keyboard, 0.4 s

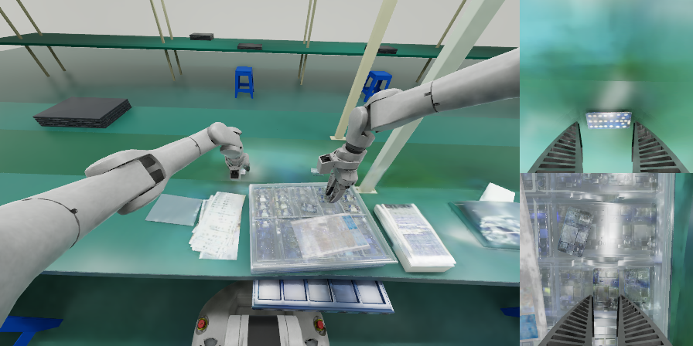R 296 565 453, 0 100 0, -6 0 100, 33. L -89 630 678, 0 85 53, -100 0 0, 70. Base. Camera 651, 1 69 72, 100 -2 0

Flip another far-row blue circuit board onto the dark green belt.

R> a2 r18 s2 q1 x8 L> a1 r15 s1
